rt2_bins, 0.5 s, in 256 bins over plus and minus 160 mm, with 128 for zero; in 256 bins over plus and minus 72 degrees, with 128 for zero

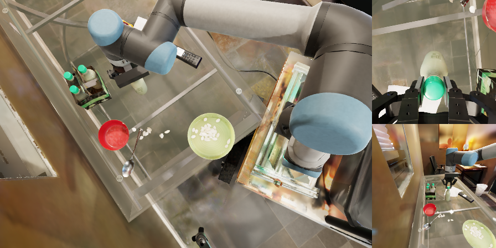R 618 140 204, 0 0 -100, 62 78 0, 24. Camera 335 338 975, 7 -15 -99, -91 -42 0

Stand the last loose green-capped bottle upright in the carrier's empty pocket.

0 173 152 172 128 128 47 255
